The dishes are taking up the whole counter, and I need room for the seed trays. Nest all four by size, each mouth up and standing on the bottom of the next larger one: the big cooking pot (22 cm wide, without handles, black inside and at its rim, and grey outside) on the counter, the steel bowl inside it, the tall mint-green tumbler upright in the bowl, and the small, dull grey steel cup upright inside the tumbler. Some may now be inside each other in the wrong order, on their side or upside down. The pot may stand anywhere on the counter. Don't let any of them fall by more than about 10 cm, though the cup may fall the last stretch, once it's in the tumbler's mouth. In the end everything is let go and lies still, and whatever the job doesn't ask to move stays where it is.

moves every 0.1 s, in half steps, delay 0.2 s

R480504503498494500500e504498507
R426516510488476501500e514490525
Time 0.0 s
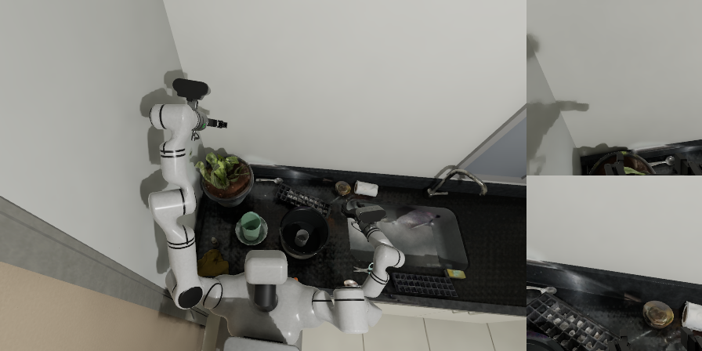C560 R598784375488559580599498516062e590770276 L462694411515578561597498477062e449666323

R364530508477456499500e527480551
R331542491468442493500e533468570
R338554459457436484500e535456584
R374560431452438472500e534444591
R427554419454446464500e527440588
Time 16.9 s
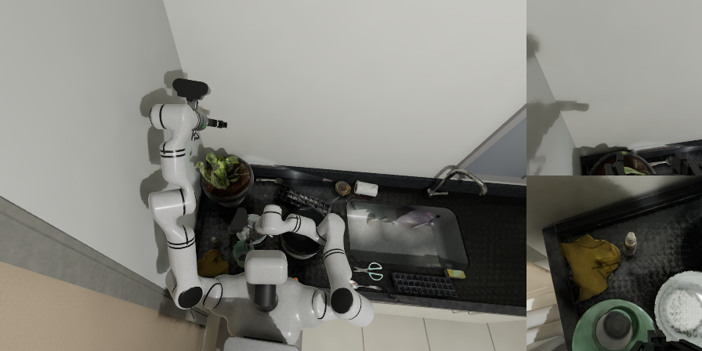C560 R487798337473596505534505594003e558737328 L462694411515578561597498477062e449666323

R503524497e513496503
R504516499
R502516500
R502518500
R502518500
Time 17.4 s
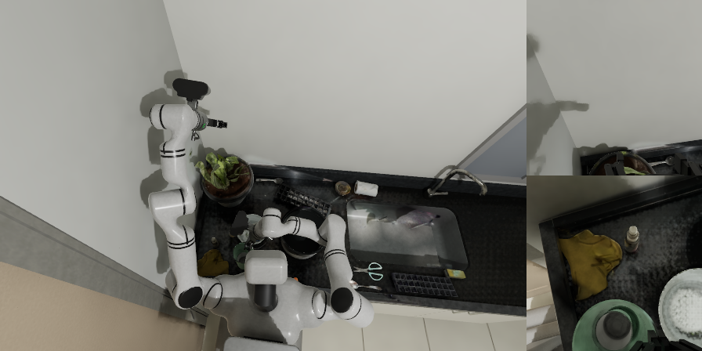C560 R487803337473596505534505594003e560738328 L462694411515578561597498477062e449666323

R501514498
R501508498
R501504498e505492503
R501504498e505492503
R504502499
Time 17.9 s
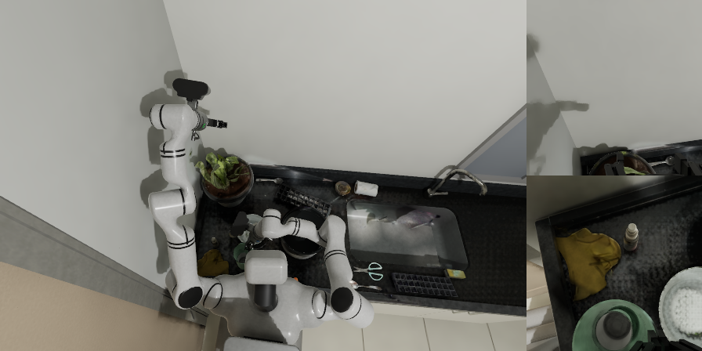C560 R487805337473596504534505594003e560739328 L462694411515578561597498477062e449666323

hold
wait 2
R501502498498500500522
R501502498498500500522
R501502498500500500517
hold
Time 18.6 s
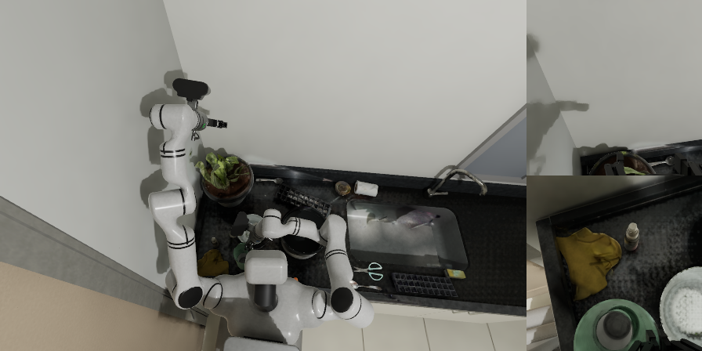C560 R487805337473596504534506594021e561738328 L462694411515578561597498477062e449666323

hold
hold
hold
R504468501
R509436502
R531432519
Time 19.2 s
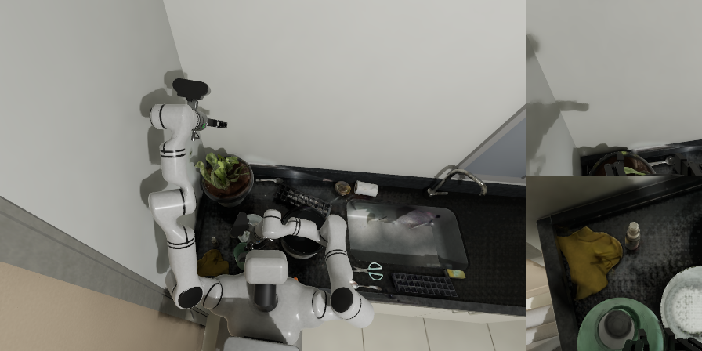C560 R488801337473596504535506594023e562736329 L462694411515578561597498477062e449666323

R554448534
R541474527
R514490509
hold
hold
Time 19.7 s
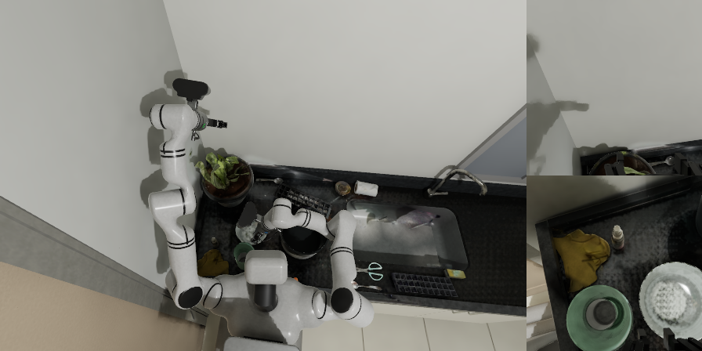C560 R495792341473596504535506594023e566732330 L462694411515578561597498477062e449666323

hold
R503502503502496500500e502500500
R512512516512486497500e510502498
R525526529525472494500e524506496
R535534535535460490500e534510494
R539538536538450489500e541512490
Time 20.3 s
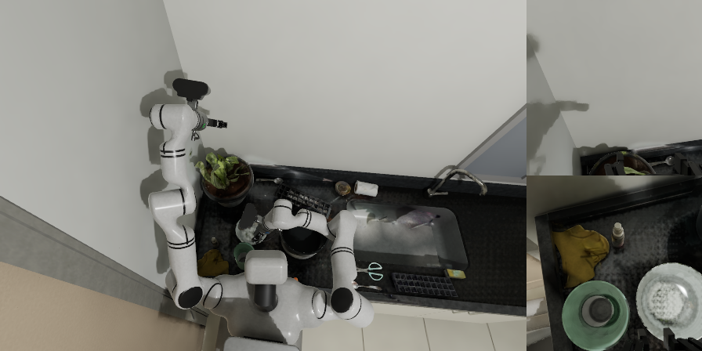C560 R498796345475596512519493598023e570732329 L462694411515578561597498477062e449666323

R538538528540442486500e546514487
R537538516537440485500e548514484
R529534501536438485500e547512482
R522528490530440487500e545512481
R514522482524446490500e539510482
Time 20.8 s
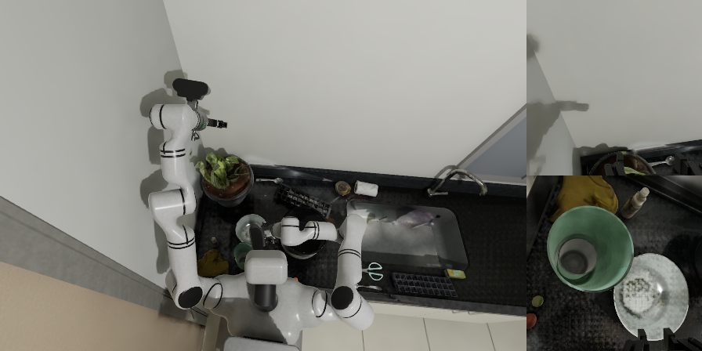C560 R507805349476592531464462585023e579735326 L462694411515578561597498477062e449666323

R509516479517460494500e531508484
R506510484509476496500e519504491
R502504493504492499500e507502496
hold
hold
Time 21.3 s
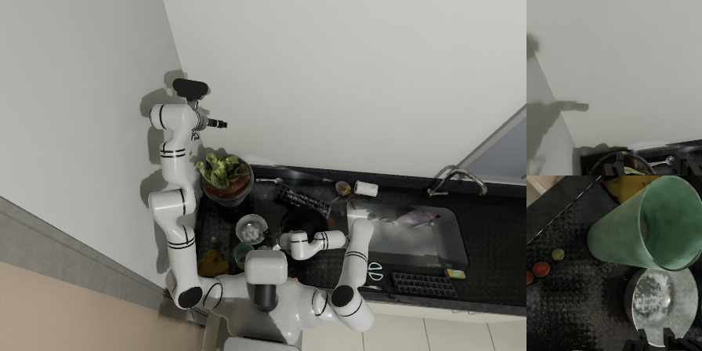C560 R509808346472590534442456569023e585737324 L462694411515578561597498477062e449666323

hold
hold
R492530502500500500517
R486558503500500500517
R487544499498500500511
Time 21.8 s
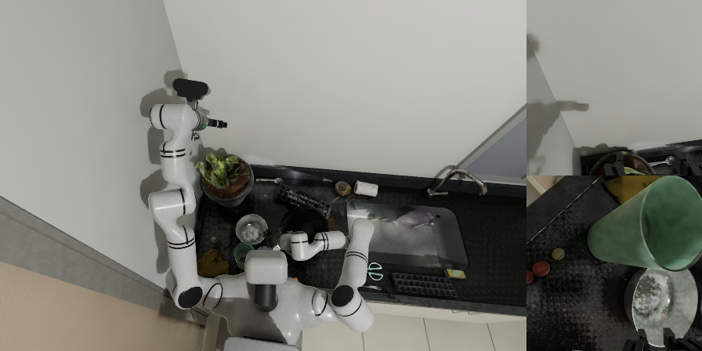C560 R508810346472589535442455568029e585738323 L462694411515578561597498477062e449666323

R484540502
R483548508
R486552503
R490528500
R490522502
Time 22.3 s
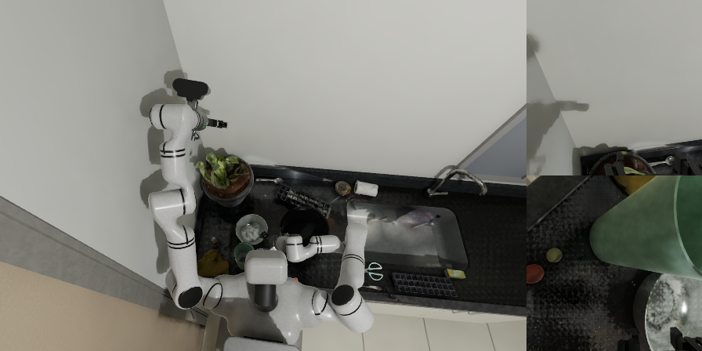C560 R505823348472590534443456569039e582744321 L462694411515578561597498477062e449666323

R490524509
R490526509
R491520506
R492516502
R494514501
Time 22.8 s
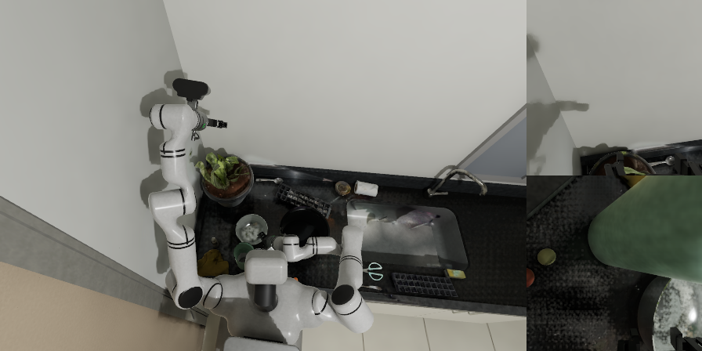C560 R503828350472590534443456569039e580747320 L462694411515578561597498477062e449666323

R493514504
R495514503
R495512503
R496508501500500500461
R498504499500500500461
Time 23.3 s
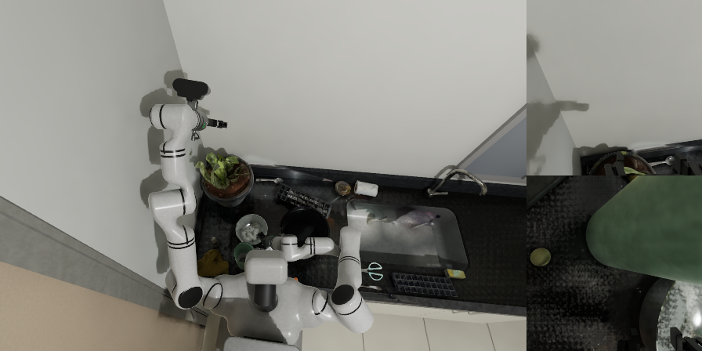C560 R502831351472590534443456569033e579748320 L462694411515578561597498477062e449666323

R497502497500498500473
R498500499500500500493
hold
hold
hold
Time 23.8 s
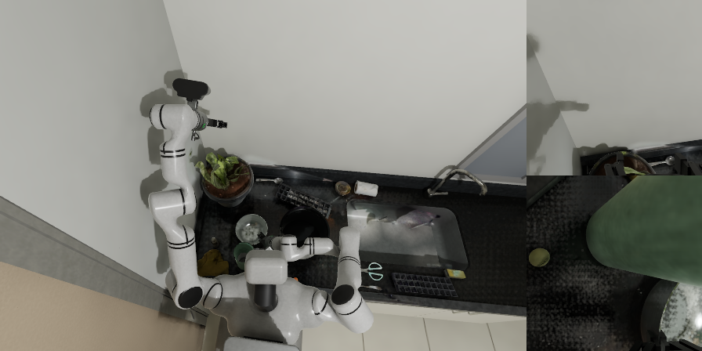C560 R502831351472590534443456569004e579747320 L462694411515578561597498477062e449666323

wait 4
R508460498498500499497
R514420499495500495497
R520394507495502495497
R528390506494502491497
R536390504491504490497
R538390505492504492497
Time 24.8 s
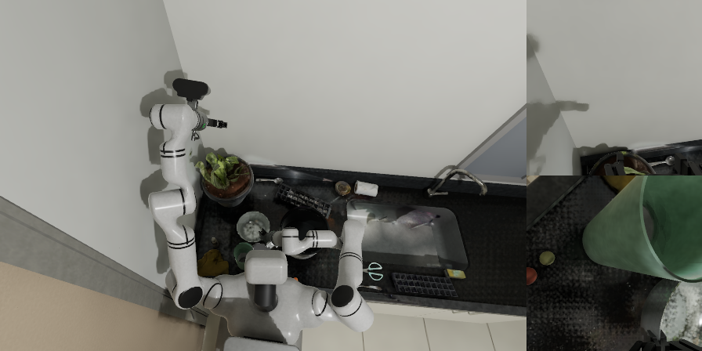C560 R506813349476593529442462573004e580737325 L462694411515578561597498477062e449666323

R552398504489504490497
R564404501489504488497
R582420499487508487497
R594432498485508487497
R562462502492506492498
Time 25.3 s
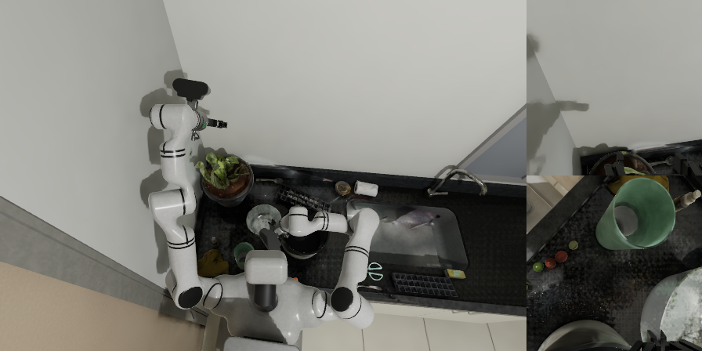C560 R519789347485597518442477578004e583720329 L462694411515578561597498477062e449666323

R522486505
hold
hold
hold
hold
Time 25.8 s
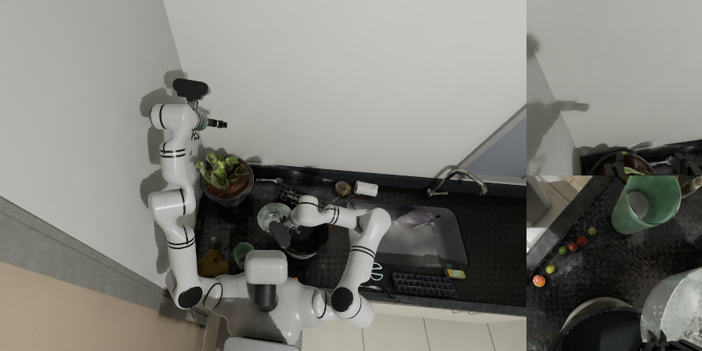C560 R528784347489598514443482580004e589713327 L462694411515578561597498477062e449666323

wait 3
R528490497493502498498
R556478495488504495498
R567476496488508493498
R568482492488508493498
R572488491486506491498
R578490490486506491498
R548494495490506494498
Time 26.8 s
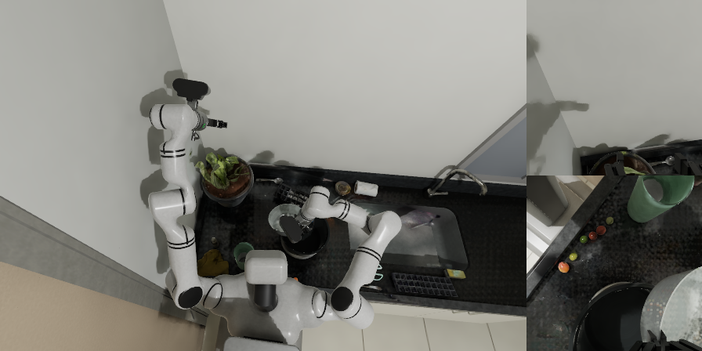C560 R544780345496600503446495584004e595711324 L462694411515578561597498477062e449666323

R548508493490506494498
R557520490488504493498
R569526488486506491498
R540544495491504496498
R516564498
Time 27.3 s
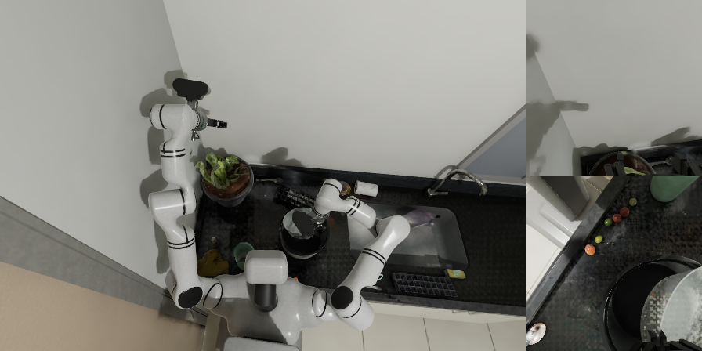C560 R556783343500600494449505586004e599712321 L462694411515578561597498477062e449666323

R501576498
R501550496
R499548496
R498562499
R499572496
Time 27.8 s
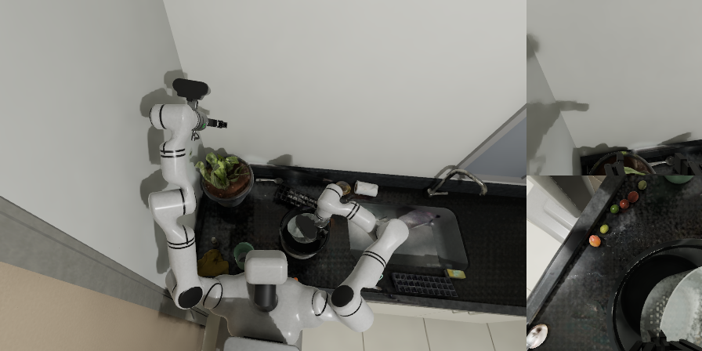C560 R558798344501600493450506586004e601720319 L462694411515578561597498477062e449666323

R499550496
R499540496
R500538498
R500536498
R498530499
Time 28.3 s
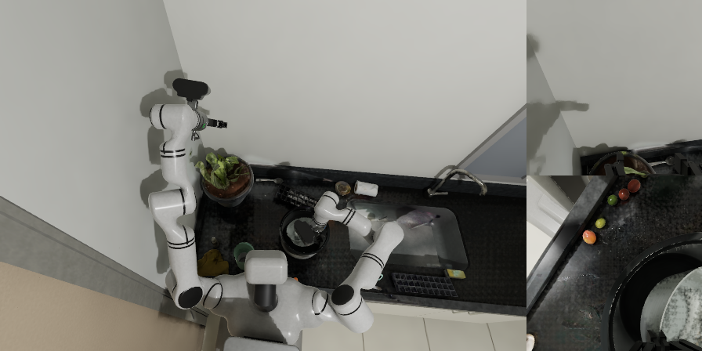C560 R558809343501600493450507586004e601726318 L462694411515578561597498477062e449666323

R498526499
R500520498
R500518498
R500516498
R500516498
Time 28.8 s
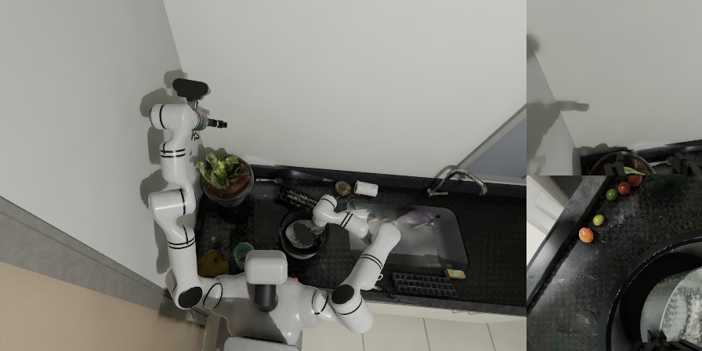C560 R558815343501600493450507586004e600730318 L462694411515578561597498477062e449666323

R502516500
R501512498
R500506498
hold
hold
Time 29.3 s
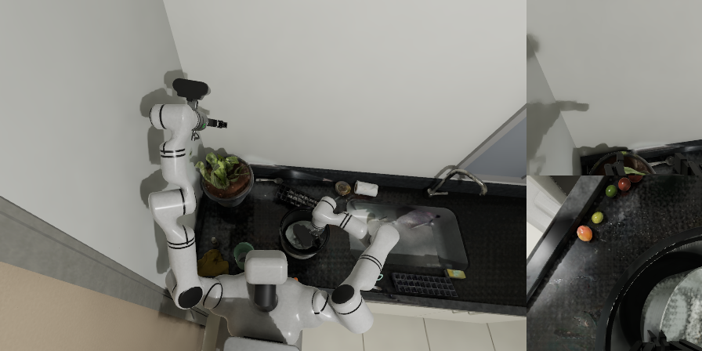C560 R558818343501600493450507586004e600731317 L462694411515578561597498477062e449666323

hold
hold
hold
R500500500500500500518
R500500500500500500518
R500500500500500500514
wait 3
